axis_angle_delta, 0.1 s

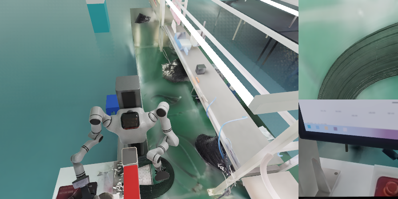R 425 -323 136, 77 22 -60, 27 -96 -1, 66. L 269 201 69, 2 21 -98, -4 -98 -21, 0. Camera 644 50 1341, -68 9 -72, 13 99 0

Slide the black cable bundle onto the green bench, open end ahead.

left position: -0.2 -0.1 -0.3; rotation: -0.39 0.33 0.86 0.3
